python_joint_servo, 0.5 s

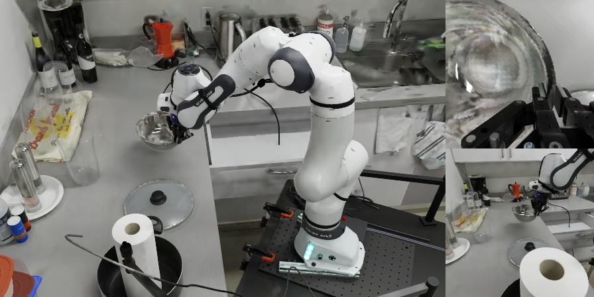R joints -25 11 11 -129 -7 155 -77, 584 -145 150, 24 -7 -97, -90 36 -25, 15. Camera -77 952 1165, 31 -71 -64, -92 -40 0
arm.servo_j([-0.441, 0.185, 0.194, -2.254, -0.126, 2.698, -1.339])
arm.gripper.move(0.015)

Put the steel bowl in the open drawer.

arm.servo_j([-0.432, 0.115, 0.056, -2.314, -0.272, 2.670, -0.905])
arm.gripper.move(0.000)
